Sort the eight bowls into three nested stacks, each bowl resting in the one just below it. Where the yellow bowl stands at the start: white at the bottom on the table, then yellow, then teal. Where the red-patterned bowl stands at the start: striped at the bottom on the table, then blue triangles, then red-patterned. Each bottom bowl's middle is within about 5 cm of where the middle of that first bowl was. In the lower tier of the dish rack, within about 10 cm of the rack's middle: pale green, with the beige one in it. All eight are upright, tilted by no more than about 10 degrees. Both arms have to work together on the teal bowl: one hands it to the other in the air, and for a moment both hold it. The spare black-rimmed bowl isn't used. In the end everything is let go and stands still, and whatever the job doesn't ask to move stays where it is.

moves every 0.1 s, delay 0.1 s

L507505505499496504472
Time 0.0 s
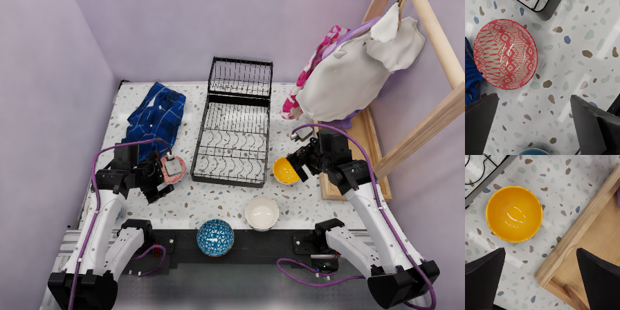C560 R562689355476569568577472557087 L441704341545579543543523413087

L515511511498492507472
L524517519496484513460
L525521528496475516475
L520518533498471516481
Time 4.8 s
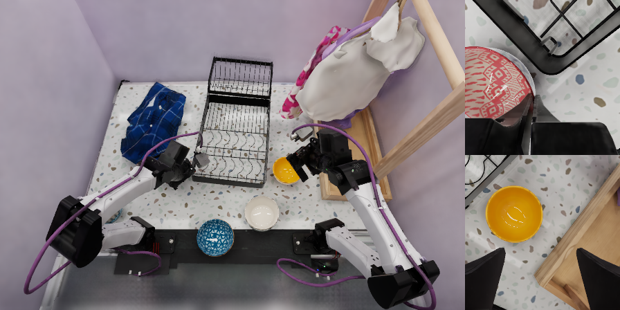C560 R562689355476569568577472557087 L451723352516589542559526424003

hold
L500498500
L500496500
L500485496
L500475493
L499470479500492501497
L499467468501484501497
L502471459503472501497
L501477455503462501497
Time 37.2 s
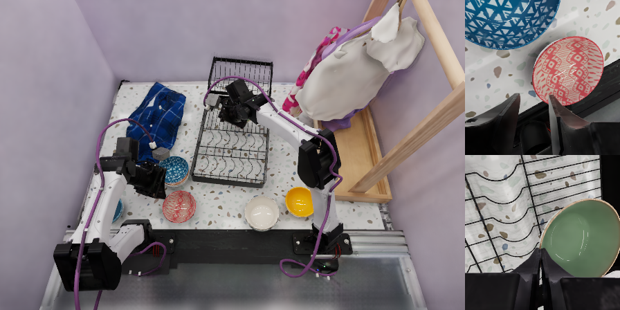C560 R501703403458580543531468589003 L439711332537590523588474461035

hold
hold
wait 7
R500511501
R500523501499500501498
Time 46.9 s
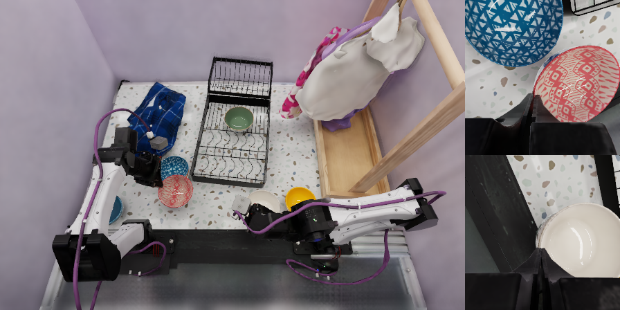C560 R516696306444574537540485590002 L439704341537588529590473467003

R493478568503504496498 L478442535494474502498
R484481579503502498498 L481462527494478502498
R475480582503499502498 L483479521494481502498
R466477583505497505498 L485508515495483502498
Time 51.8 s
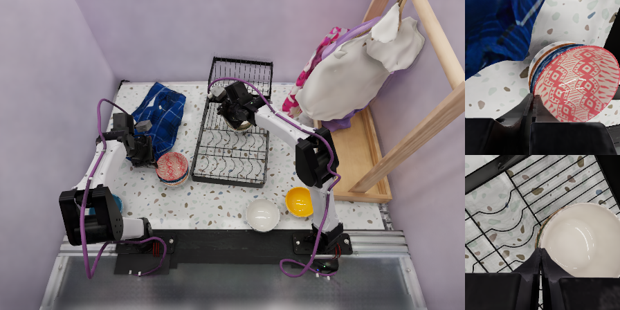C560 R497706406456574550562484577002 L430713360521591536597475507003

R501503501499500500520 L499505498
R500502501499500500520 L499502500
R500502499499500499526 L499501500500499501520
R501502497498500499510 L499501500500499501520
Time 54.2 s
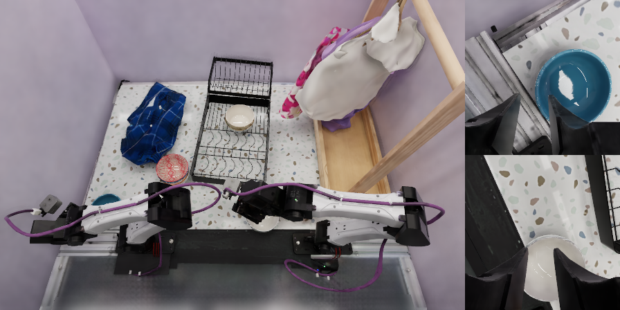C560 R511704314444578528535492593033 L378717309448572546552484584034

R527520477500508490500 L497496504502504504500
R523516493501508490500 L498496504502503503500
R520513504502507491500 L499497503502503502500
R518512505502505491500 L500498502
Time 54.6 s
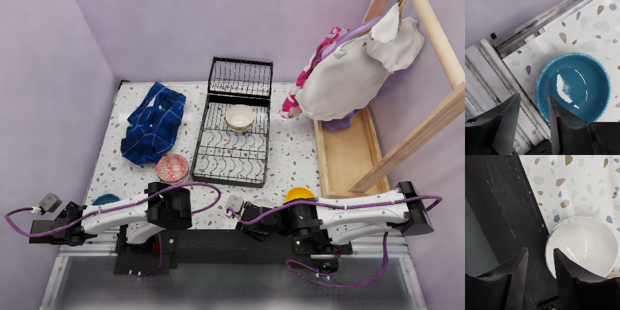C560 R514707304446579527537494593033 L377716309448570548555485582034

R517512505503503491500
R517512504503503491500
R516511504502502492500
R512509503502501493500
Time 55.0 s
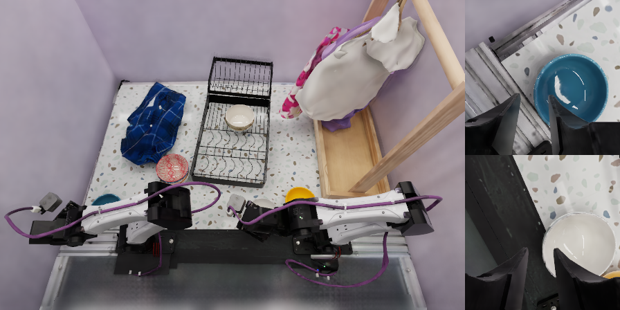C560 R515707305449580530540492591033 L377716310448569550557485581034

R508506501501500495500
R503503500
R500502499
hold
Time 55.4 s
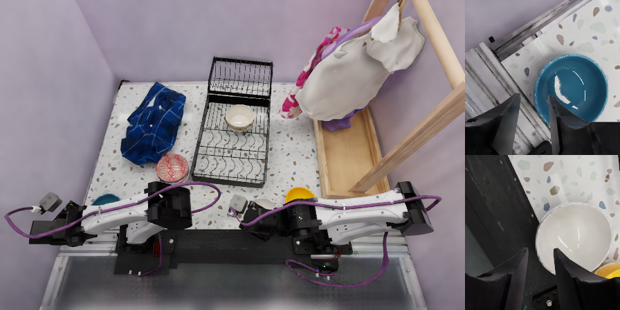C560 R518709306453583531540489591033 L377716310448569550557485581034

R498500499
R498499499
R498498499
R498499499
R498499499
R498499499
R498499499
R498499499
R501512498
R504525498
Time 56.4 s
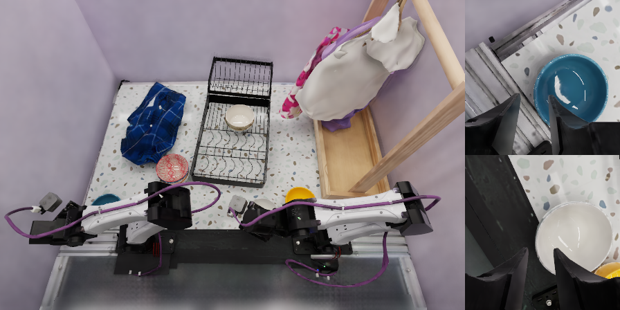C560 R518710305454583531540488591033 L377716310448569550556485581034

R505532499
R502528501
R494514501499501505500
R491506501499501506500
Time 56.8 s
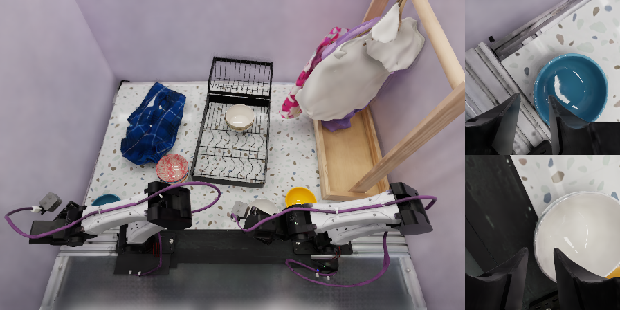C560 R522720305457585531539487591033 L377716310448569550556484581034

R492501501499501505500
R495500501500501503500
R497500501
R499500501
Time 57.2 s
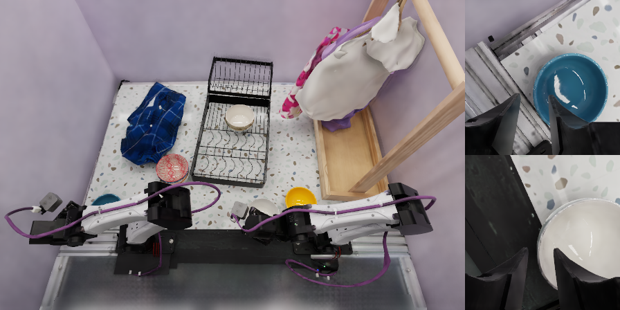C560 R520721305453583531539488591033 L377716310448569550556484581034

hold
hold
hold
R500500501500501501466
R501500501500500500466
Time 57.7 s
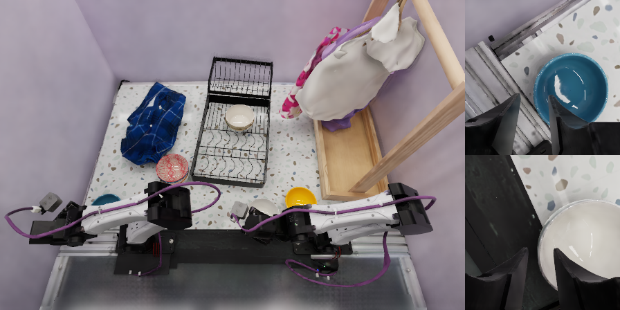C560 R520721305453583531540489591028 L377716310448570550556484581034

R500500501500500500477
hold
hold
hold
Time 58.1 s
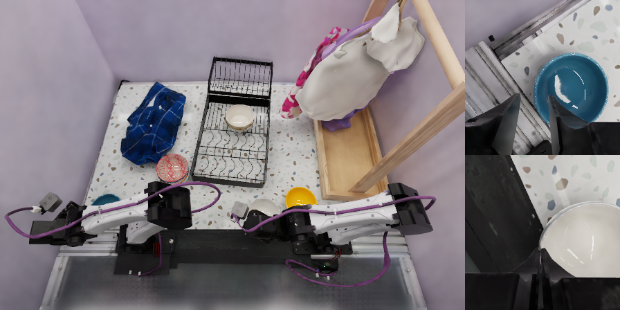C560 R520721305453583531540489591003 L377716310448570549556484581034

R500497500
R500495500
R500481500
R500467500
R500450502
R498438504500501503497
R508441517
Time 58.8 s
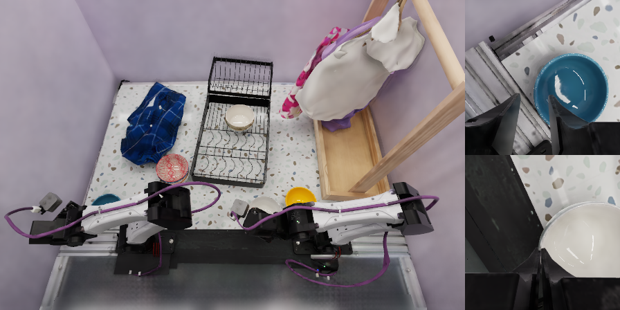C560 R520714305453583531540489591003 L377716310448569549556485581034

R520450530500501500497
R534463548500501497497
R541468557500498496497
R541472561500495497497
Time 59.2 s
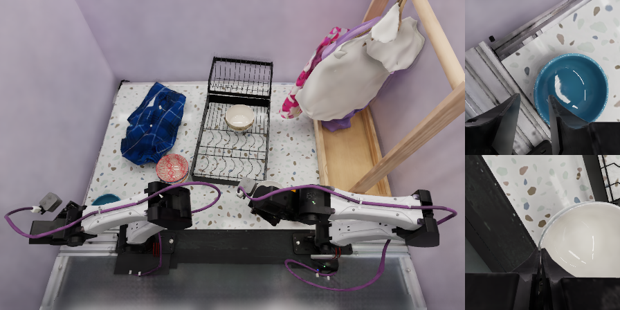C560 R525700317454582535549491587003 L377716310448569549556485581034

R538473560500491499497
R531478556500488500497
R525482553501486502497
R514496542501484502497
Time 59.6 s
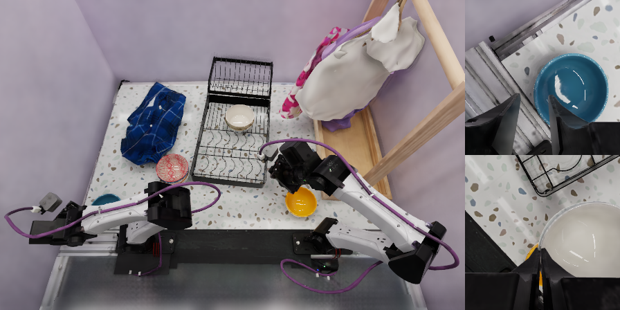C560 R541694338461584537558491581003 L377716310448569549556485581034

R506505531502485503497
R497523520504486504497
R491540515504489505497
R491550511504492505497
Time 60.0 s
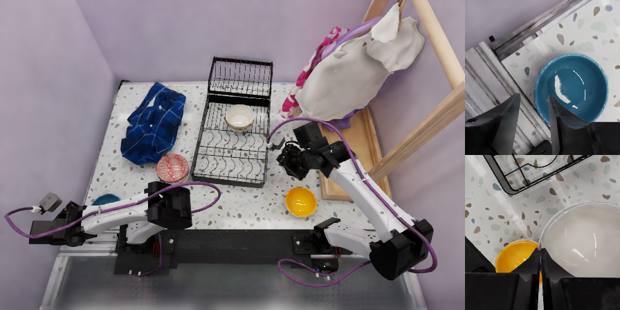C560 R547700347461586532553492585003 L377716310448569549556485581034

R491545513505494505497
R488528517507495506497
R486516520509495507497
R486509518508496507497
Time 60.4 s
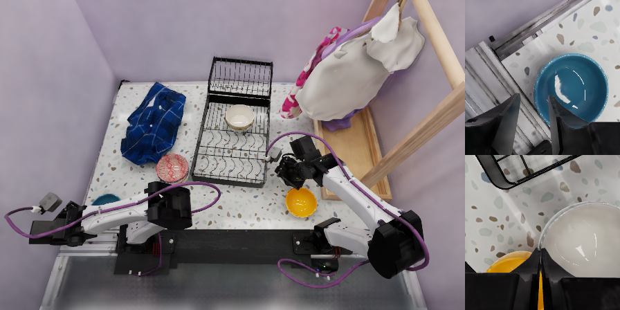C560 R548716346461588529551494586003 L377716310448569549556485581034

R488507514507496506497
R489505511505496505497
R490504509505496505497
R490501509504496505497
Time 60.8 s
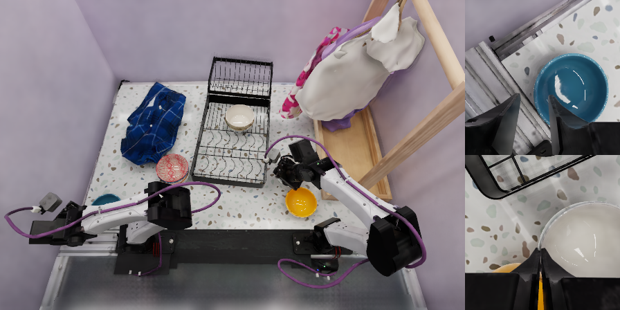C560 R547720348460586531551492586003 L377716310448569549556485581034

R491499507504496504497
R492499505502496504497
R493498504502496503497
R493498503502496503497
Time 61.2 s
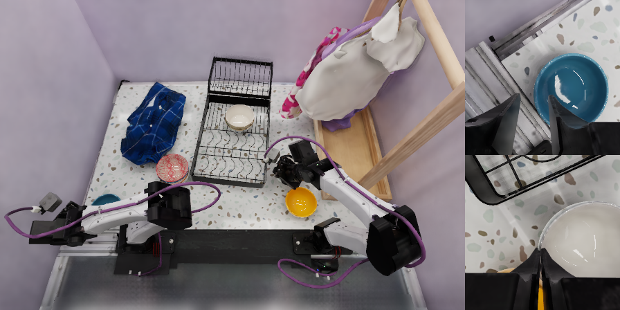C560 R547721349459585533551491586003 L377716310448569549556485581034

R493498503501496503497
R494498503501497503497
R495498503501498503497
R497499501
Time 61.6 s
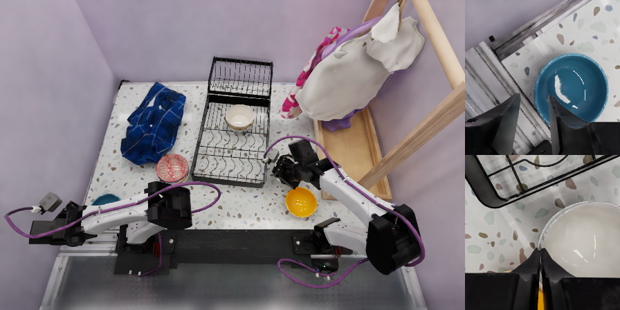C560 R546721350456584533549491587003 L377716310448569549556485581034

R498499501
hold
hold
hold
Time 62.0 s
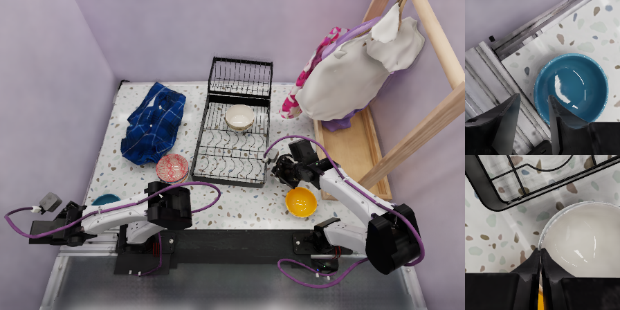C560 R545721350455583533548492587003 L377716310448569549556485581034

hold
R501499500500500499519
R501499500500500499519
R501498500500500499525
R502498498499501499510
R502487492499501499508
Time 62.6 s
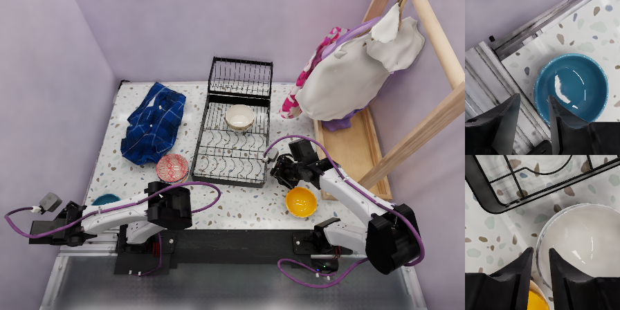C560 R545720351454582534548491587025 L377716310448569549556485581034

R502475488
R504468471498510495500
R506467455496519490500
R510481436492530485500
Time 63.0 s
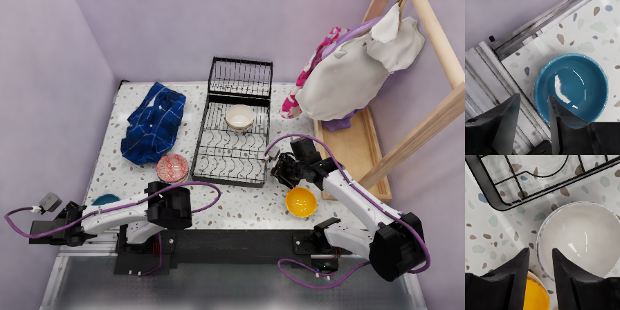C560 R544713349455581537549488586030 L377716310448569549556485581034

R520493428488541481500
R529502435488543481500
R534504446490543481500
R533502469495535486500
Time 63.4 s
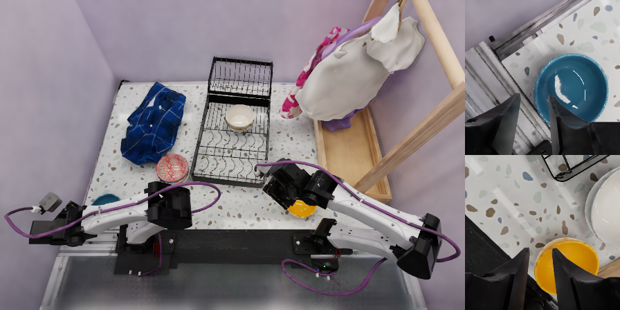C560 R541709328471588537562488578030 L377716310448569549556485581034

R528500485498526489500
R522498496501518492500
R517496499501511494500
R513496500502508495500
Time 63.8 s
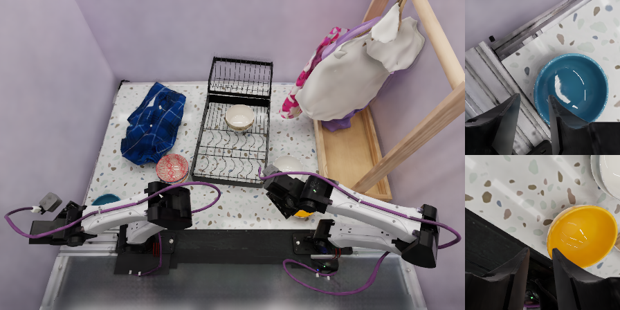C560 R545710322485591538576486563030 L377716310448569549556485581034

R511496500501505495500
R510497500501504495500
R508499499500502496500
R505500499500501497500
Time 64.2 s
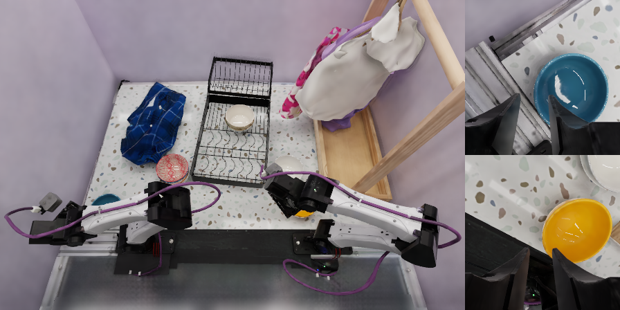C560 R548709322489591539579484559030 L377716310448569549556485581034

R503500499
hold
hold
hold
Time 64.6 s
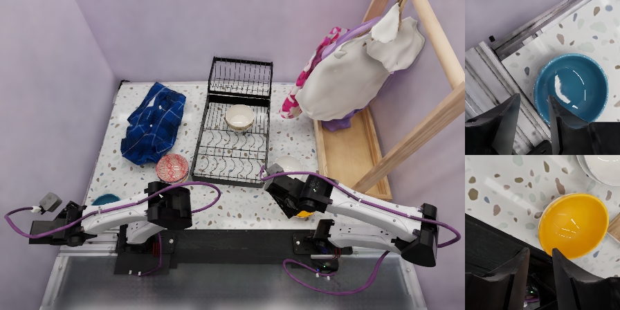C560 R549709322492592540579482558030 L377716310448569549556485581034

hold
R498500500
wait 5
R500512502
R502524503
R504531504
R507532503
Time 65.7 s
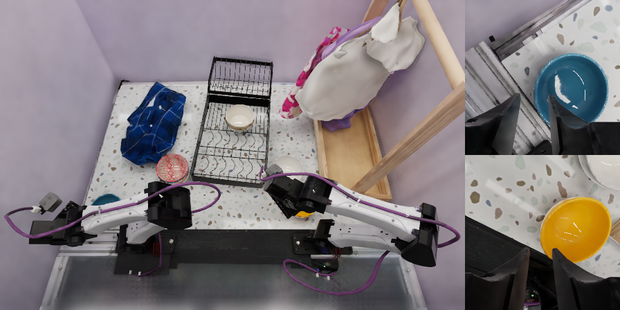C560 R549712322492591540579482558030 L377716310448569549556485581034

R503521503
R500514502501499503500
R500509500
R502508499
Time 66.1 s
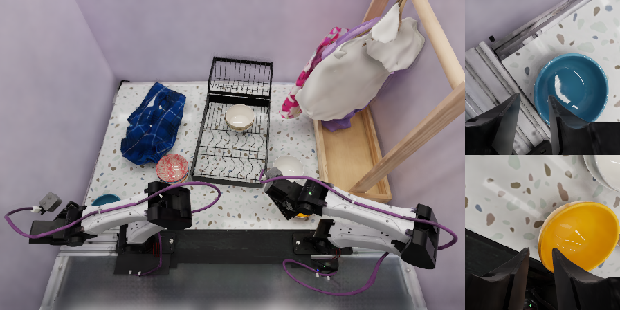C560 R550718323492591541579481558030 L377716310448569549556485581034

R503507499
R503507498
R504507498
R505507497
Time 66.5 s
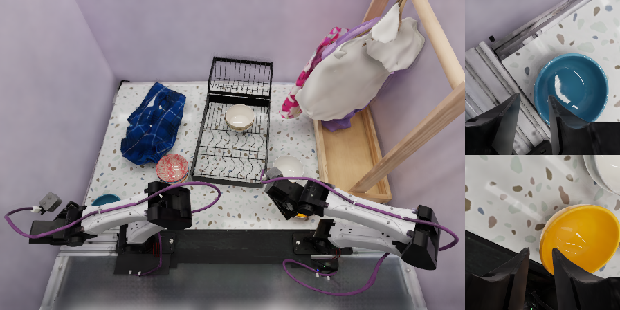C560 R549718323490590541579482558030 L377716310448569549556485581034

R504506498
R502503498
hold
hold
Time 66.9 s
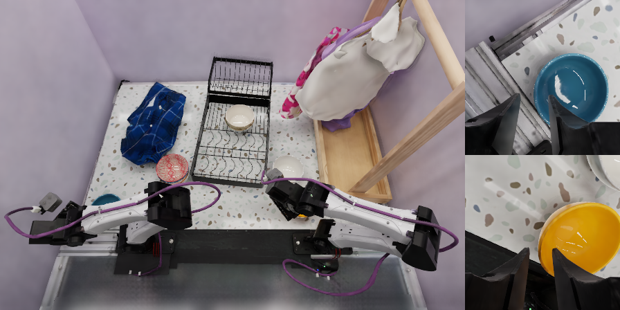C560 R550719323491591540579482559030 L377716310448569549556485581034

hold
hold
R500500500500500500469
R500500500500500500469
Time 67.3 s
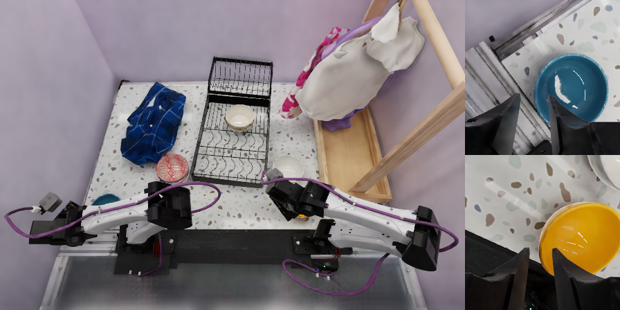C560 R550719323491591540579482559025 L377716310448569549556485581034

R500500500500500500480
hold
hold
hold
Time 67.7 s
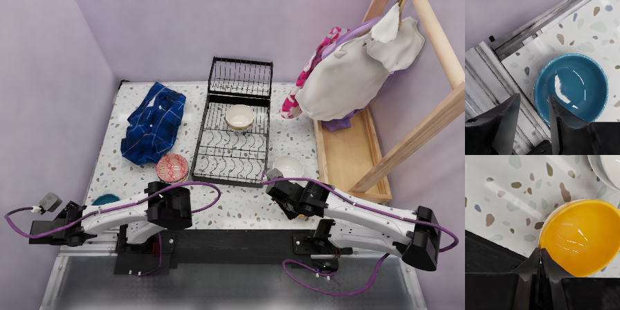C560 R550719323490591540579482559003 L377716310448569549556485581034

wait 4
R501498500
R501496500
R501481500500499499497
R501465500500498499497
R500448504500490499497
R498438508500482499497
R501447522500474497497 L501513501500500501500
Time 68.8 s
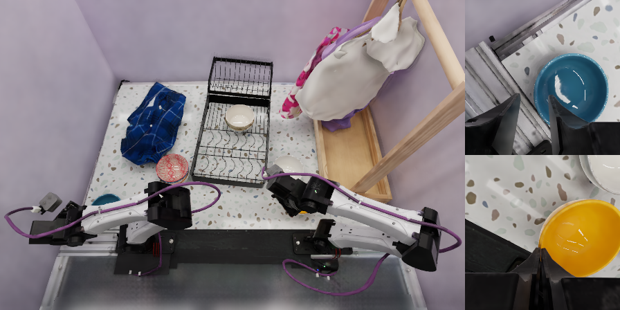C560 R549710324487591540577484561003 L377716310448569549556485581034

R503459534499468495497 L503526502
R500477550499462494497 L504534503
R494487561499455495497 L505535504
R488500554500457497497 L500522502
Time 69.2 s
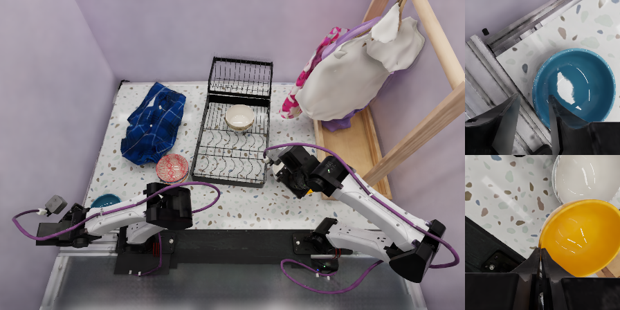C560 R551699335482592536563483576003 L379722310449570550556483581034

R483506546502462501497 L497513501499499504500
R483502528505473504497 L496507501499499504500
R484495517506482505497 L498506501
R489494511505490504497 L500506501
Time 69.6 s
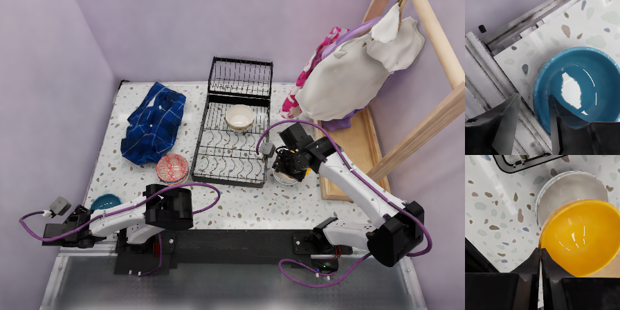C560 R549702346477594526537484592003 L378725310447569549556485582034

R492494507503494503497 L501507500
R493495506502497503497 L502507500
R494495505502498503497 L502508500
R495495505502499502497 L502506500
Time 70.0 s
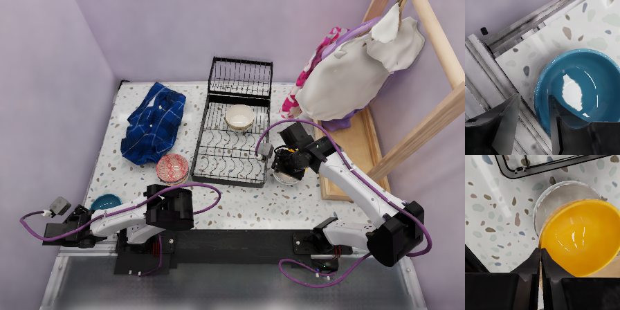C560 R548702347474593526531483593003 L378726310446569549555485582034

R496495505 L501503500
R497496504
R498496503
R498497502
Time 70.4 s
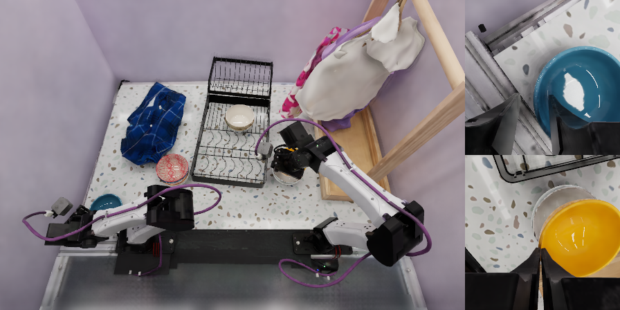C560 R547701348472592527531482593003 L378727310446569548555486582034

hold
hold
hold
hold
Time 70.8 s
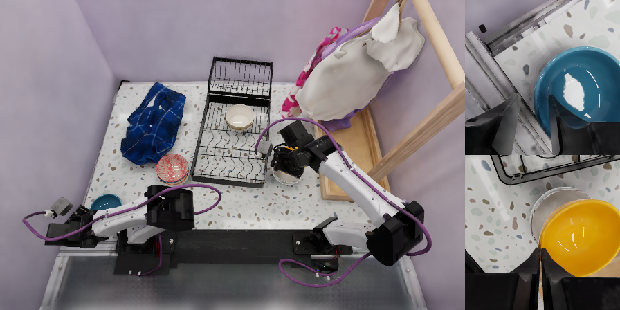C560 R547701349472592527531482593003 L378727310446569548555486582034

R502511500499500501497 L501501501500500499465
R505522500 L500501501500500499465
R505534500499500502497 L500501500500500499477
R506542497 L500501499500500499494
